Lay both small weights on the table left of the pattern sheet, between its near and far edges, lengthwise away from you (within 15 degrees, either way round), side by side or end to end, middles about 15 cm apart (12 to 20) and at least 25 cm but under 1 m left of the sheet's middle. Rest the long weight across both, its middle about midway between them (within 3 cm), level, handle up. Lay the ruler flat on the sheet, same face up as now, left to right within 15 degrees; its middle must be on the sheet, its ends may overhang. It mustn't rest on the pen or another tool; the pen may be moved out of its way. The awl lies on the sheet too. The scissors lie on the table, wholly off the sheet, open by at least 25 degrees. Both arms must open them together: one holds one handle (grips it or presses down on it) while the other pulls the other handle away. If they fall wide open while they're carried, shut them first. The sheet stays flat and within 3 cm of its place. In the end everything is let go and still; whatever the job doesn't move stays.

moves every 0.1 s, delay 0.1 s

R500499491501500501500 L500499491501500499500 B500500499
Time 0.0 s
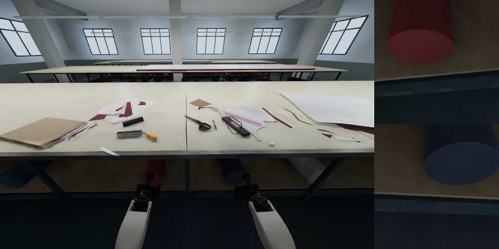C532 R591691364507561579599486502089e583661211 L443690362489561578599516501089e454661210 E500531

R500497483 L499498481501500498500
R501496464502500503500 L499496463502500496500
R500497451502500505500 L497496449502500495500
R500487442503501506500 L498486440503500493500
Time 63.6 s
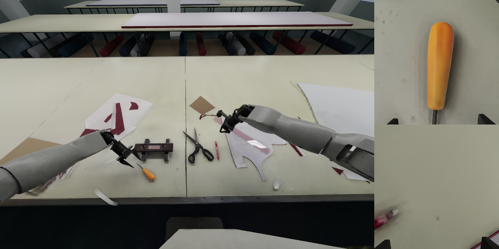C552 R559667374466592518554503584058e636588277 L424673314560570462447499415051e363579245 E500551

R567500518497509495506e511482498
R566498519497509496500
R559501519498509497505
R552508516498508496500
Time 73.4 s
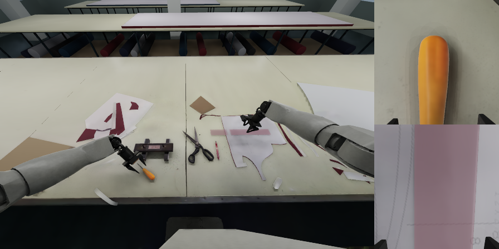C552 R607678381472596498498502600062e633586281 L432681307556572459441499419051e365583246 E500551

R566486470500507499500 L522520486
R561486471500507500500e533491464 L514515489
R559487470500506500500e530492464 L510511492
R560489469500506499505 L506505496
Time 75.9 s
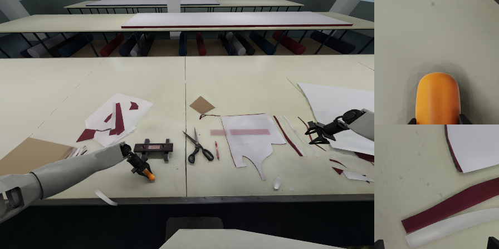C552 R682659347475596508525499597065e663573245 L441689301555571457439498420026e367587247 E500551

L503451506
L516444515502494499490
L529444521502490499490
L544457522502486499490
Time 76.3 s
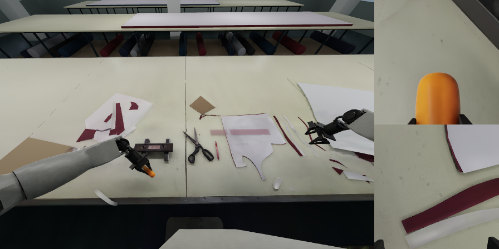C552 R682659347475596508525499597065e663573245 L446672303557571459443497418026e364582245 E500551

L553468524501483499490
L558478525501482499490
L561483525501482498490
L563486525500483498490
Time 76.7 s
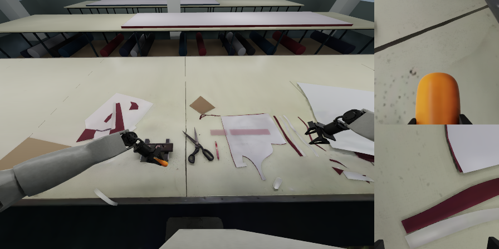C552 R682659347475596508525499597065e663573245 L465662312565572476466499406026e366582248 E500551

L563487525500484498490
L563490524500485499490
L564492523500486499490
L564494522500486498490
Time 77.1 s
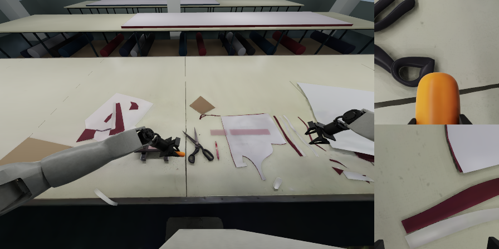C552 R682659347475596508525499597065e663573245 L488659324568573493490500400026e373589258 E500551

L564495522500486498490
L564497522500485498490
L564498523500485499490
L564498522499485498490
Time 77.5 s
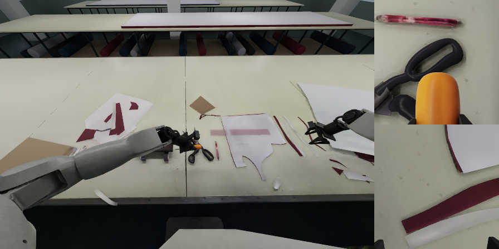C552 R682659347475596508525499597065e662573245 L512658334569572510512501401026e387600267 E500551

L565498522499485498490
L566498522499484498490
L568499522499483499490
L571498524499482499490e568528518
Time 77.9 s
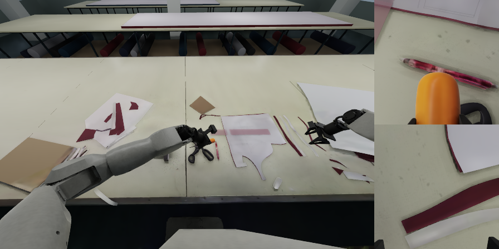C552 R682659347475596508525499597065e662573245 L533658343565572524533502406026e405612274 E500551

L575498526499481498490e576526518
L579496528499480498490e584524517
L582495530500479499490e592522514
L580496529499479499490e593518512
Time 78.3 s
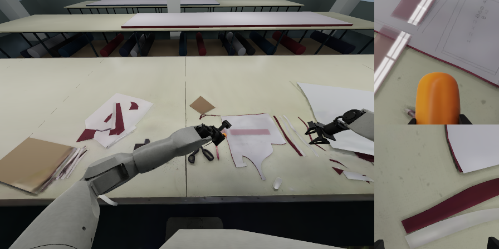C552 R682659347475596508525499597065e662573245 L553658352560571537551502414026e425620279 E500551

L579497527499479499490e594513510
L568496522499483499490e580506509
L558496518499486499490e567500509
L540495510499491499490e545498507
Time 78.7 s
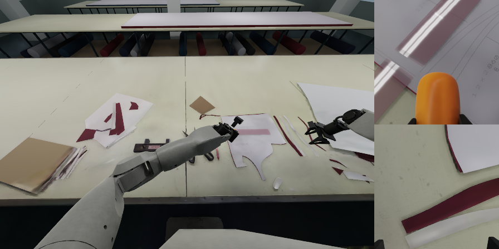C552 R682659347475596508525499597065e662573245 L570659359552571547566502425026e446624281 E500551

L522494504500496499490e523497504
L506493503
L496497506
L494498507
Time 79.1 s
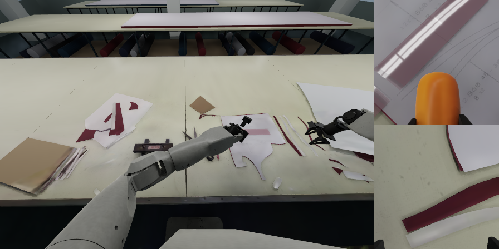C552 R682659347475596508525499597065e662573245 L580658359550571549569501428026e456624282 E500551

L496496506
L497496504
L499497502
hold
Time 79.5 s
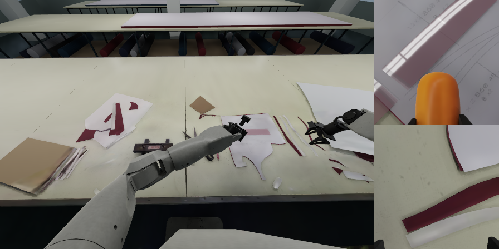C552 R682659347475596508525499597065e663573245 L579658361550571550570501428026e456624282 E500551

hold
B501494500
B501489500
B501484500
B501481500
B501480500
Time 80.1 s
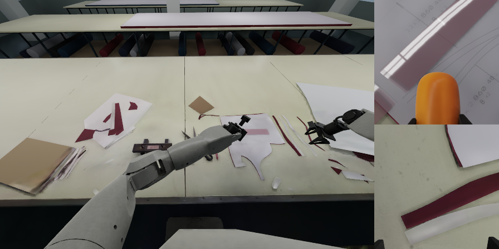C552 R682659347475596508525499597065e663573245 L579658361550571550570501428026e456624282 E500551

B501480500
B501480500
B501480500
B501480500
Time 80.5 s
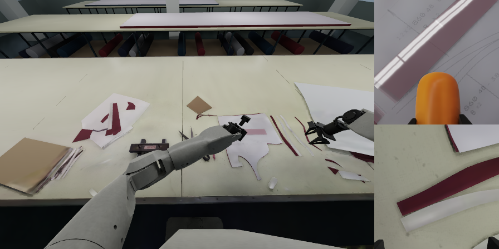C551 R685660351475596508525499597065e666573249 L581659364550571550570501429026e459624286 E500551

B501480500
B501480500
B501480500
B501480500
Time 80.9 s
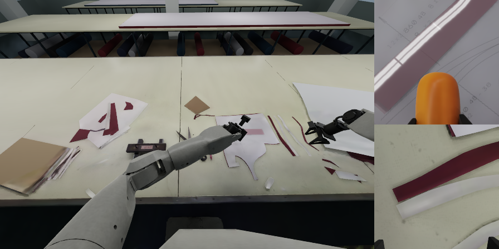C552 R687661346475596508525499597065e667574244 L583660360550571550570501428026e461625282 E500551

B501480500
B501480500
B501480500
B501480500
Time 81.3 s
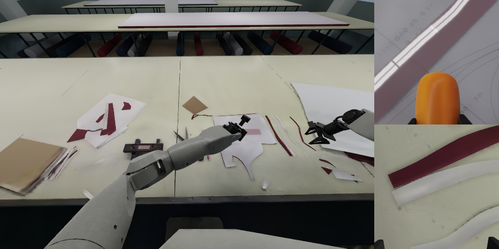C552 R686662346475596508526499597065e667575244 L583660360550571550570501428026e460626282 E500551

B501480500
B501480500
B501479500
B501484500
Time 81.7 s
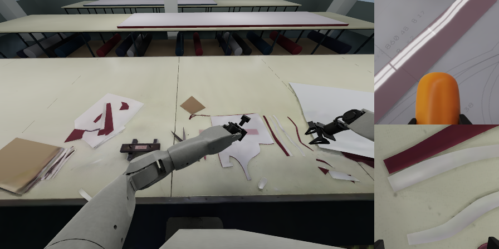C551 R690660352475596507525499597065e672573250 L587659366549571550570501429026e464624287 E500551

B501489500
B501494500
hold
hold
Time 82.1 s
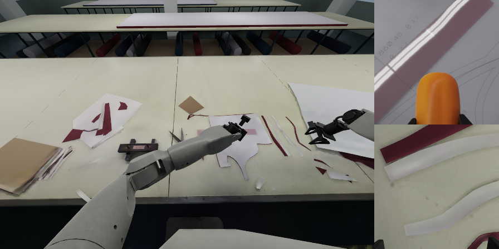C551 R682661351475596508526499597065e662574249 L579660365550571549570501428026e455625288 E500551

hold
L500508500
L500517500
L500535500499500500490
L500547500e502499500
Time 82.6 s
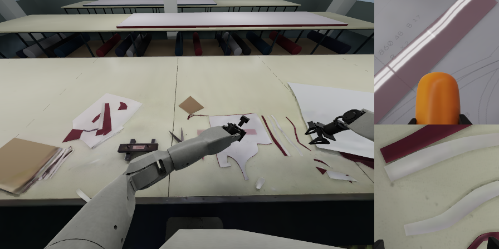C551 R682661351475596508526499597065e662574249 L578664366550571550570501429026e456626287 E500551

L500552499e504500499
L500549498499501500490
L501532502
L502523501
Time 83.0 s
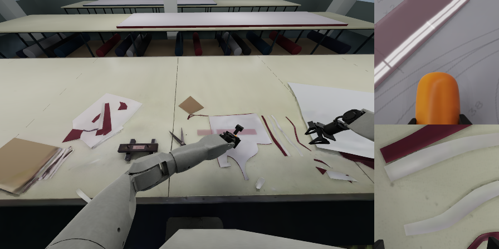C551 R682661351475596508526499597065e662574249 L578684366550571549570500428026e457626286 E500551

L503518498
L504514496
L504509495
L502503497
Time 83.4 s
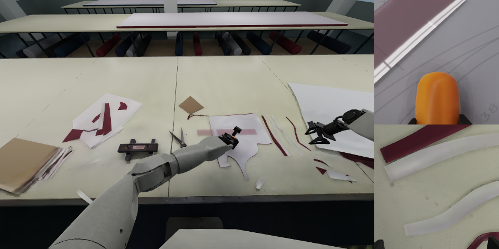C551 R682661351475596508526499597065e662574249 L578689367550571550570500429026e459627286 E500551

L502501498
L502500498
L502500498
L502500498
L502500498
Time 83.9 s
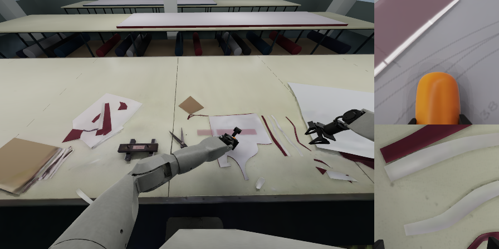C551 R682661351475596508526499597065e662574249 L578690367550571549570500428026e459627286 E500551

L501500498
hold
hold
hold
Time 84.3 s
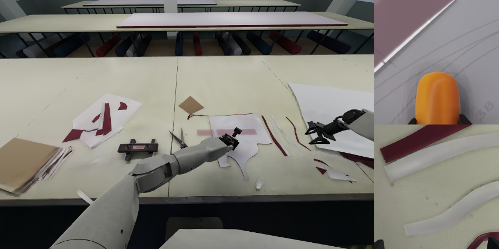C551 R682661351475596508526499597065e662574249 L578690366551571549570500428026e460627285 E500551

L500499500500500500517
L500499500499500500517
L500499500499500500515
hold
hold
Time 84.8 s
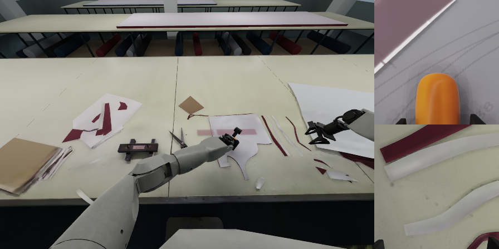C551 R682661351475596508526499597065e662574249 L579690366551571549569500428041e459627285 E500551

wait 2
L498492498
L496484496
L490471492
L483464491
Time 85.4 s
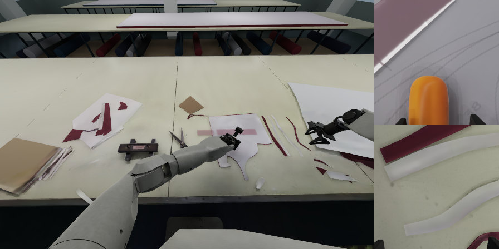C551 R682661351475596508526499597065e662574249 L579686364551571548569499428041e457627285 E500551

L466465489
L453469486
L443476484500499501508
L438482485500499501508
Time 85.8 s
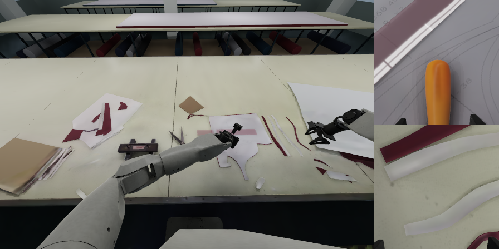C551 R682661351475596508526499597065e662574249 L569670359552570549569499427042e443627284 E500551

L438484484500499501509e436484492
L439482484500499501505e436478493
L439478484500500501507
L437471488501499501505e438474487
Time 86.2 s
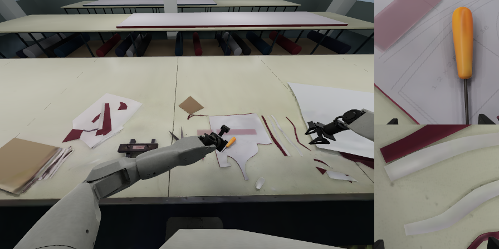C551 R682661351475596508526499597065e662574249 L548665352552571547569498428052e421623280 E500551

L440475489501499501506e443472487
L446479489e448472487
L460485492
L473490496
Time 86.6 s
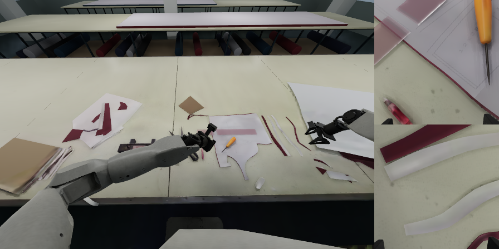C551 R682661351475596508526499597065e662574249 L528657348551571548570499428058e403615276 E500551

L489494498
L497496498e495492502
L500497499e498494503
L499496501
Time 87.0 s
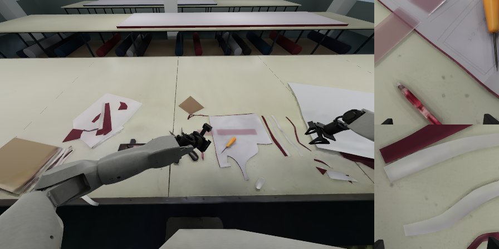C551 R682661351475596508526499597065e662574249 L524656346551571548570499428058e397612275 E500551

L499496502
L499497502
L499498501
L499498500
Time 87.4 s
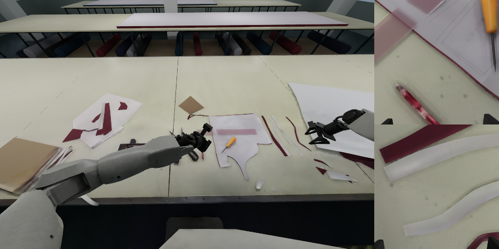C551 R682661351475596508526499597065e662574249 L524655346551571548570499428058e397612275 E500551

L499499500
hold
hold
hold
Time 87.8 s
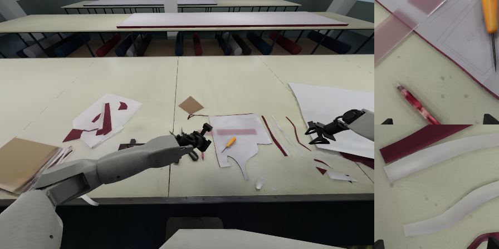C551 R682661351475596508526499597065e662574249 L524655347551571549570499428058e397612275 E500551

hold
hold
hold
hold
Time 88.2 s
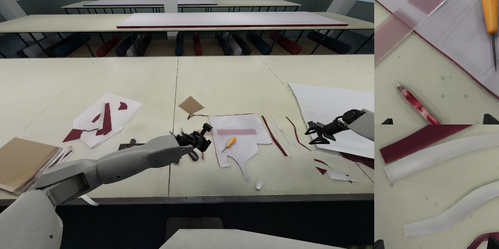C551 R682661351475596508526499597065e662574249 L524655347551571549570499428058e397612275 E500551

hold
hold
hold
hold
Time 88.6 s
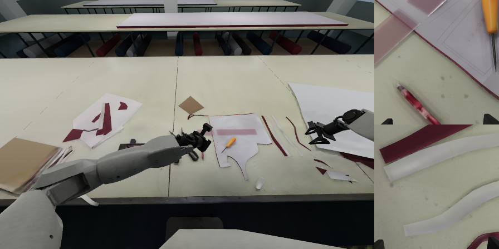C551 R682661351475596508526499597065e662574249 L524655347551571549570499428058e397612275 E500551

done
